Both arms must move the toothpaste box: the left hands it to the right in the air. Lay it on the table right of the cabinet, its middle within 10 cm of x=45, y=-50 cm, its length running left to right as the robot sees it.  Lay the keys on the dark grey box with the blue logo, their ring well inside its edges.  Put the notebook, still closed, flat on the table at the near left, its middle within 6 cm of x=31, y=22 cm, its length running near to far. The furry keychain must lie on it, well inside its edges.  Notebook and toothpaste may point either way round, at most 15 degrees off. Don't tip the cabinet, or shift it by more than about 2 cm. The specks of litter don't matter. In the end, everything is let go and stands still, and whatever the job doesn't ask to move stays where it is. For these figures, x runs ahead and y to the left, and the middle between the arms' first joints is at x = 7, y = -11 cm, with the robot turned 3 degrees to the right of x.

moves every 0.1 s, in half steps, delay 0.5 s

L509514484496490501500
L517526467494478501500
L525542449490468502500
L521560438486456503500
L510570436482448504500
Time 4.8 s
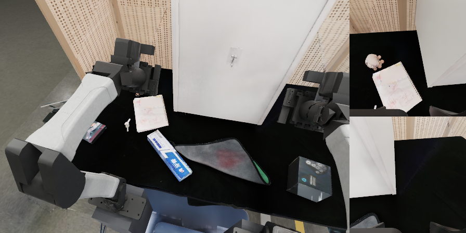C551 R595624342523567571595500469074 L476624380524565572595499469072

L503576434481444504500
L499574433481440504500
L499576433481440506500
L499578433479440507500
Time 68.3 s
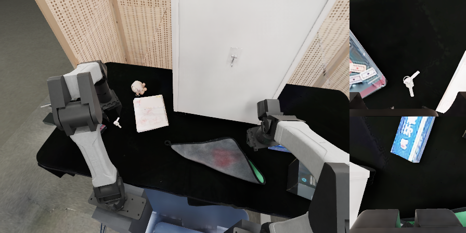C551 R573666346525590536512534407000 L433668381495599509586500551046

L492518518507496503500
L493518514
L495522505
L496524501
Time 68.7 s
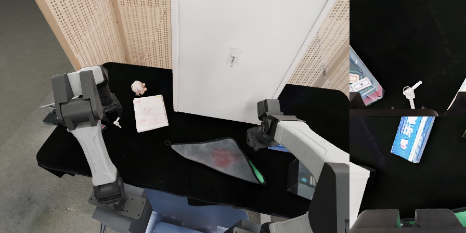C551 R573666346525590536512534407000 L432676383495600506586501552046

L498524498
L498522498
L498518500
L496516501
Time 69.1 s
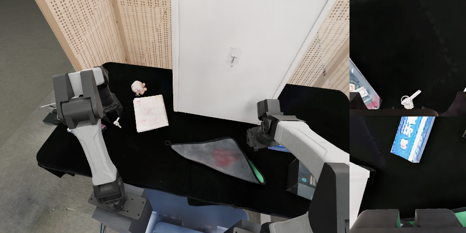C551 R573666346525590536512534407000 L431678386494599510585500552046

L496512501
L498512498
L498508498
L497508497
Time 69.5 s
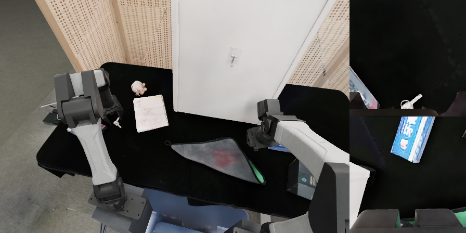C551 R573666346525590536512534407000 L431681386494599510585500552046

L497506497
L497506497
L497506497
L498504498
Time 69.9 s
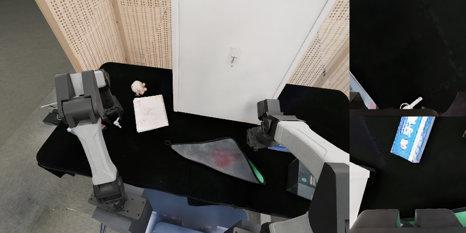C551 R573666346525590536512534407000 L431682386494599510585500552046

hold
hold
hold
hold
hold
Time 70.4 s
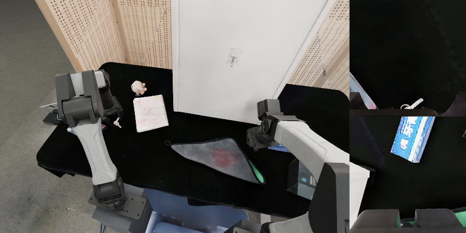C551 R573666346525590536512534407000 L431683386494599510585500553046

L500502498498500500460
L500502498498500500460
L497502497498500500466
L499502496498502500481
L499502496498502500482
L499502496498502500482
L499502496
L499502496
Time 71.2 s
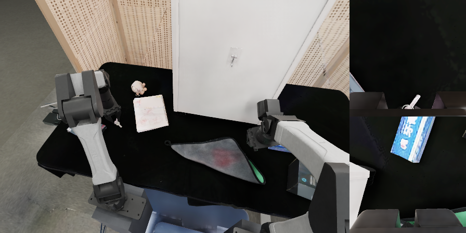C551 R573666346525590536512534407000 L431683387494599510584499554019

L499502496
L499502496
L499502496
L499502496
L499502496
L499502496
L499486496
L499468496
R494498493498488500507 L506458488
R486496485494474501507 L515448486
R479494478492460502508 L535448475
R471494472488450503505 L551446464508502500490
R468494468486444501508 L563448453510500500490
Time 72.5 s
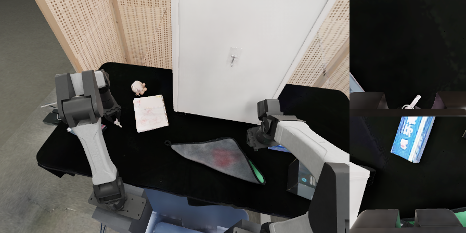C551 R573666346525590536512534407000 L431683386494599509584500554019

R467494464484442500505 L573454452512500499490
R468492466484440500509 L574462454512498497490
R466486469485440499505 L570468455514496497490
R465482473487440499508 L569470460516496498490
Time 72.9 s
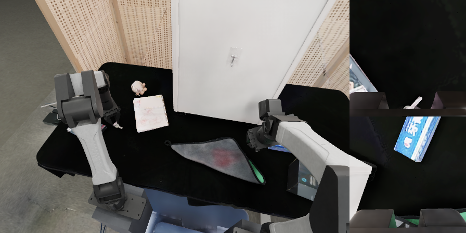C551 R572665345522590538521533408007 L432682381493600504584503554018

R465480473489440498500 L569470462516496498490
R463482472489438496509 L572470465516496498490
R463482472489438496505 L574472465516494496490
R465482471489438496509 L574476463516494496490
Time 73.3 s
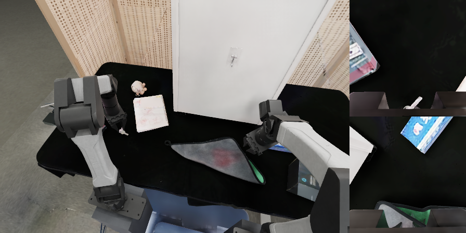C551 R569665340512593534544526414018 L441679370493600502584505553018

R467480473490438494505 L575478460516492496490
R467482473490438494508 L575478460513492495490
R469482470490440494500 L575478460513492495490
R469484472492440492508 L577480458511492495490
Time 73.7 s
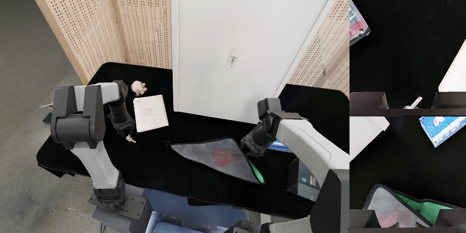C551 R565664336505595531565520427028 L451678360492600503584506553018

R471484472492440492506 L576482454509492494490
R469482472494440491509 L577482450509490494490
R471480474494442491505 L574482448509488494490
R473480473496442491508 L574482448509488494490
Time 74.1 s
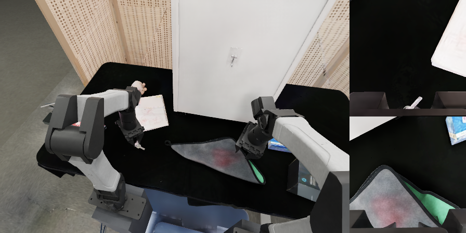C551 R561662331500596527583515447038 L461677352491599504584506554018

R474480475496442491505 L574482448506488492490
R482482484499458494500 L552484466506488492490
R485484487499462494500 L546488469506488492490
R487484489501466494500 L545490471506490492490
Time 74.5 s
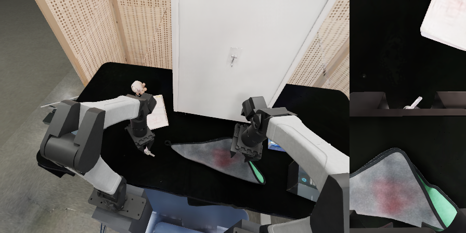C551 R557662327498597523594510468047 L470677345490599506584506553018

R486484491501470494500 L541490474506492492490
R486484493501472496506 L540496477504494491490
R489486496501476496506 L531502483504494491490
R491486498501480496500 L529506483504496491490
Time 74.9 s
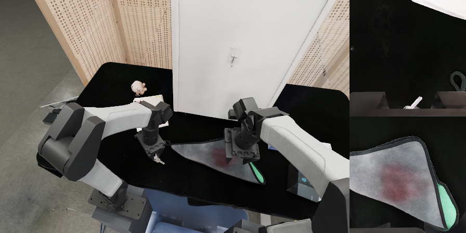C551 R553660323496598519600505495055 L481677336489599507584506555018

R492486500502484498500 L526502490504498491490
R494486501502488498500 L524502497504498491490
R495486503503488497500 L522504499504498491490
R493486504503488497500 L522508497504498491490
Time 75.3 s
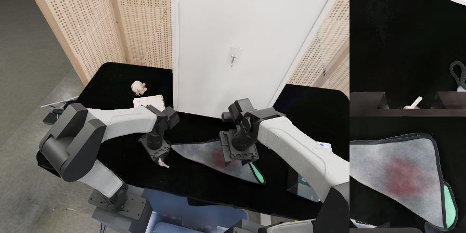C551 R552660321496598518600503508060 L485678332488599507582506557018

R493486504503490497500 L521508495504500491490
R495488505503492497500 L522506497504500491490
R497488507503494497500 L522504499504500491490
R497488507503494497500 L523500501504500491490
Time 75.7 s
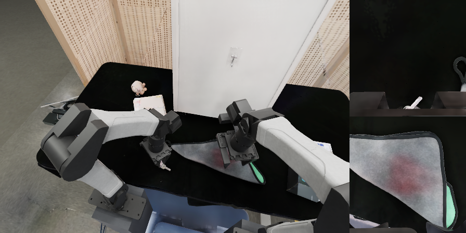C551 R551660320496599517599502513062 L486680331488599507581506558018

R497488507504494499500 L523500501504500491490
R497490505 L523500501504502491490
R498494502 L523500501504502491490
L523500501504502491490
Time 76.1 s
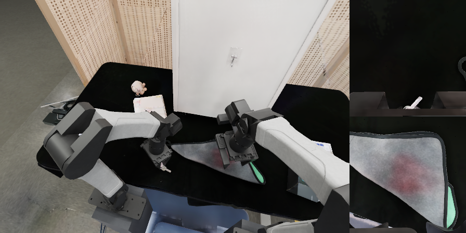C551 R551659319496599517599502516062 L487683330488599507581506559018

L523500501504502491490
L523500501504502491490
L523500501504502491490
L515496501504500491490
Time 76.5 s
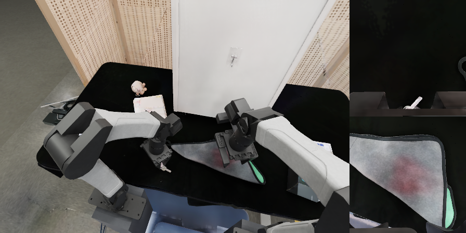C551 R550658320496598518598501518062 L487683330487599507581506559018

L504492501504500491490
L504494501504500491527
L506494499504502491527
L508494498502502491525
L518494506506502488506
L525496511507502486500
L525496511507502486500
L525496511507502486500
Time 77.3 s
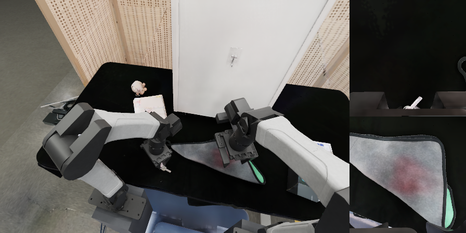C551 R550658320496598518598501519062 L486683329487599507581506558029

L523472511507502486500
L523448511507502486500
L513428528507500486500
L500414545507498486500
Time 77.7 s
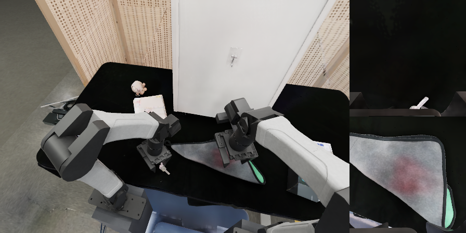C551 R550658320496598518598501519062 L484682328485599506581508558044

L483424559508496488500
L469438561504498491500
R478502503498496498500 L462452560500500492492
R454502504498492498500 L463460564501502494492
R432506507496486499500 L466466565501504494492
R423512505494486499500 L468468565502504491500
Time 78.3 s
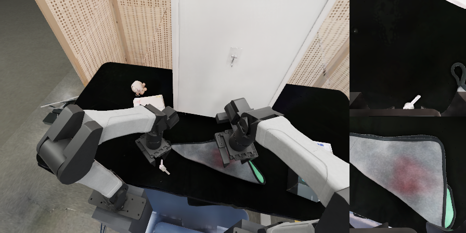C551 R550658320496598518598501519062 L484675334487599508579505562044

R423516505493488497500 L467468569504504491495
R423514505493490497500 L469466571504504491500
R424514507493490497500 L472466574504504491495
R426514507493490497500 L472466574504504491500
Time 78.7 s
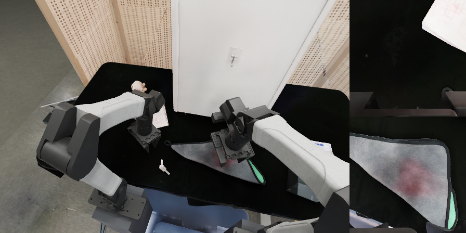C551 R546657321495598519597501524062 L476671345487599507574505567033

R425514505493490495500 L469466573506502490495
R427516502493488495500 L469466571506502490500
R427516502492488494500 L469466571506500490500
R427516502492488494500 L469466573504500491500
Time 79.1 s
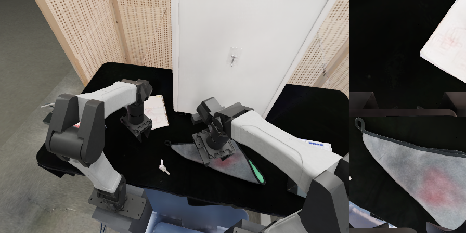C551 R532658322493598517594501535062 L468669356487599505571506570030

R427518502492488494500 L469466573505500493494
R428520500492488494500 L469466571505500493494
R432526499492490494500 L473466562505500493500
R440530499492492492500 L477466552505500493500
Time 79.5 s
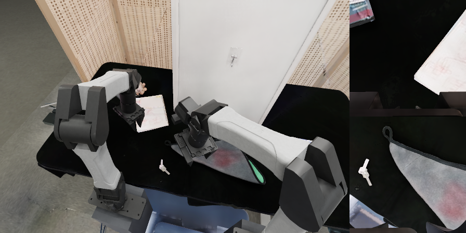C551 R518658324491599515590501543062 L460667368487599505568505573026

R462530496492496492500 L492470535505502493500
R472532496492498494500 L498472527505504493500
R481532496492500494500 L503472522502504491500
R479532499495500495500 L501474522504504491500
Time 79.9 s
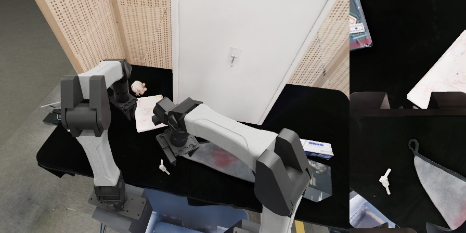C551 R504659326491599513586501552062 L452665380487599505565505576017

R483530498495500495500 L502474518505504493500
R487530495495502495500 L507476513505504493496
R487530499497502497500 L511474512505504493500
R487532499497504497500 L509476514506504492500
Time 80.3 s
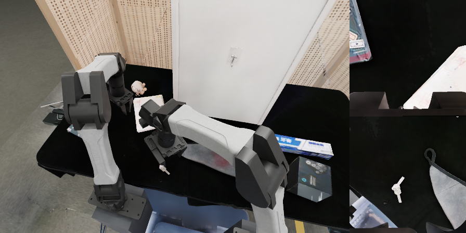C551 R496661326491599511583501556062 L448664386487599504563505577018

R488532501 L509476514506504492500
R486534503 L509476512506504492500
R484532504 L511476512507504494500
R487526505 L512476509507504494500
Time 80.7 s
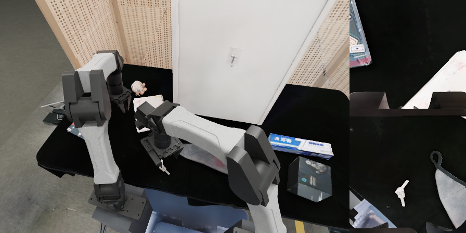C551 R494664326492599510582501557062 L446664389487599503563505578015

R489522505 L514476509507504494500
R493518504 L514476509507504494500
R495518505 L514476509509504494500
R497520503 L512480509507504494500
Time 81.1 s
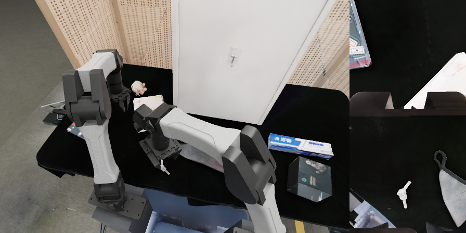C551 R493665326493599509582501557062 L446664389487599503563505578012

R497518503 L512482506505502495500
R498512502 L507484505505502497500
R500506500 L504488501
L502492498
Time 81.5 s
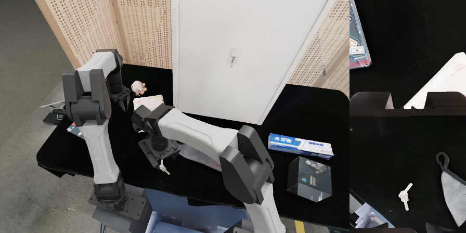C551 R491666326493599510583501556062 L446663390488599503563505578012

L500492498
L500492498
L500496498
hold
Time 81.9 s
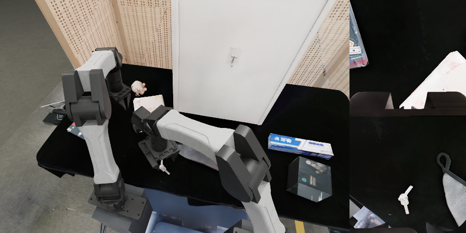C551 R491669326493599509583500555062 L447662391490599505563503577012

L500504498
L500504498
L500504498
L500504498
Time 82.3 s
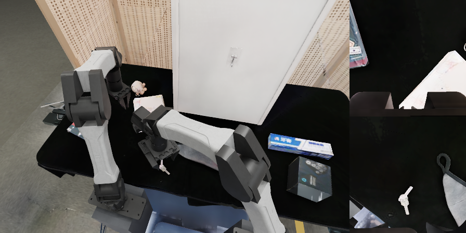C551 R491669326493599510583500555062 L447660391490599506563501577012

L500504498
L500504498
hold
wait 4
R489514507500498500495
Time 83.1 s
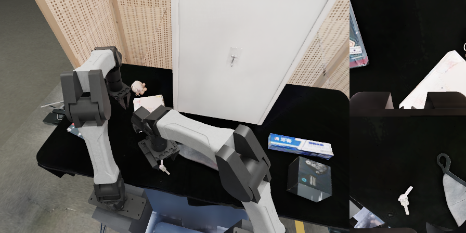C551 R491669326493599510583500555062 L447660391490599506563501577012

R478530513500498500495
R473544516
R468546522
R474528520
R476518520505500505500
R479514517506500507500
R481512515505500505500
R484516512
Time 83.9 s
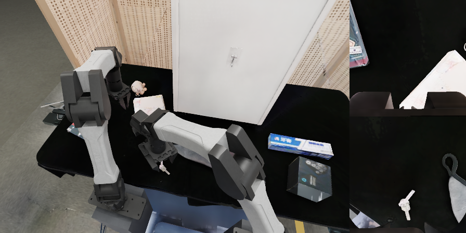C551 R490675326496600507583499556057 L447660390490599506563501577012

R490520509
R494520508
R495522505
R497520505
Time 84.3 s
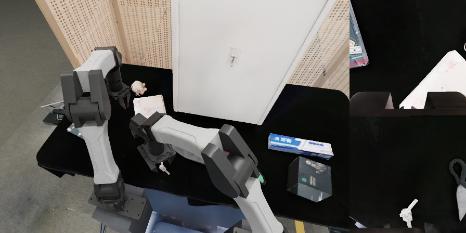C551 R488678327496600508583499556057 L447660390490599506563501577012

R497520505
R499518504
R499516504
R498512502
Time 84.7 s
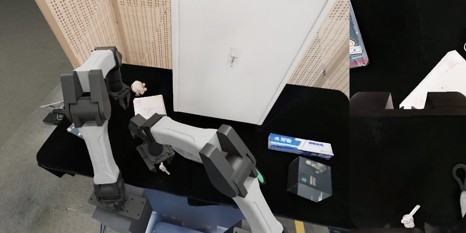C551 R487680328494599509583500556057 L447660390490599506563501577012

R497510505
R499508504
R498508502
R498508502
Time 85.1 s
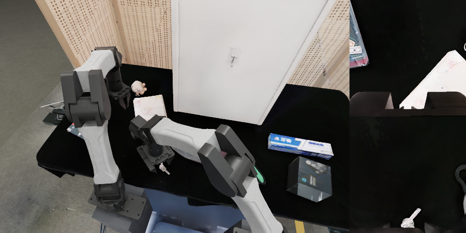C551 R487682328494599509583500556057 L447660390490599506563501577012

R498508502
R498508502
R498506502
R498506502
R498506502500502500460
R498506502500502500460
R501506504500500500460
R503506503500500500477
R504506501498500500483
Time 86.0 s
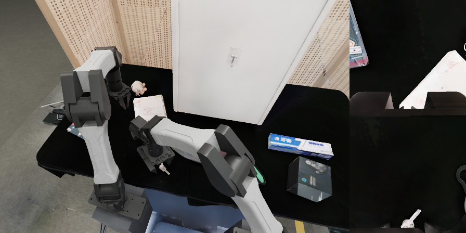C551 R487683329494599509583500556057 L447660391490599506563501577012

R504506501498500500483
R502506500498498500483
R502506498
R502506498
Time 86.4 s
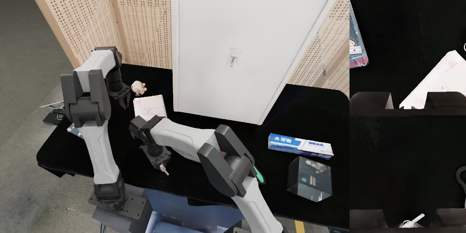C551 R486683329493599510583500555017 L447660391490599506563501577012

R502506498
R502506498
R502506498
R502506498
R502506498
R502506498
R502484498
R502460498
R511438495
R521416495
R543408492
R562398492
R578398490503500505490
R585406487503500505490
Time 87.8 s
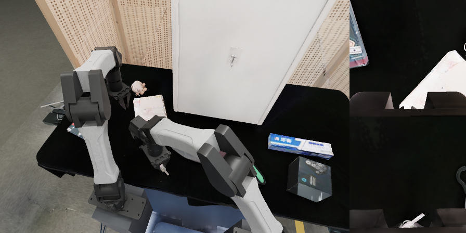C551 R486682329494599509583500555017 L447660391490599506563501577012

R589424484503498505490
R589438484501496506490
R589442484503496505490
R584444491506496509490
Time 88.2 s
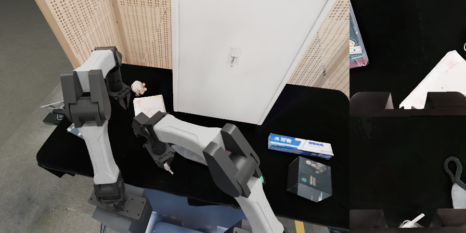C551 R492677328496600508583499555017 L447660391490599506563501577012

R580442492507494511490
R580444492507494511490
R578446490507494511490 L521504512502498498500
R579450488507494511490 L542508521503496493500
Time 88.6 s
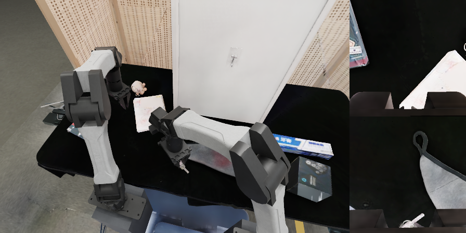C551 R505671326498600507584498554017 L447660391490599506563501577012

R581452486506492509490 L563510535504492491500
R581452488506492509490 L578508546508490490500
R581454486506492509490 L584500555512486489496
R582456483504492509490 L583498557513484487500
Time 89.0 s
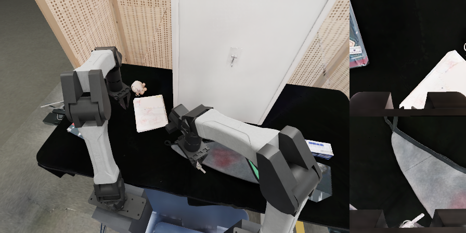C551 R522668324498600507585498553017 L447660391490599506563501577012

R583456479504492507490 L579498558513482487500
R583458477502490508490 L579500558513482487506
R584458474501490506490 L580502555513482487500
R584460473501490506490 L583502557513482487500
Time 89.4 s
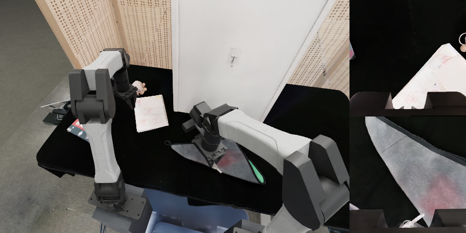C551 R536665323497600508585498553017 L455664393493600505563500578012

R584460471501490506490 L583504557513484487500
R581460469503490505490 L581506559511484487500
R581462469503488505490 L579510558512484489495
R579462470503488505490 L577514556510484490495
